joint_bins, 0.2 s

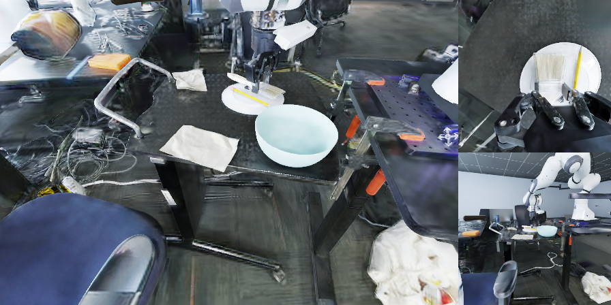R joints -131 -65 123 -132 92 131 -44, 422 -167 28, -1 -1 -100, 56 83 -1, 51. Camera 429 465 360, 10 -71 -70, -99 -14 0

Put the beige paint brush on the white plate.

128 128 128 128 128 128 128 31
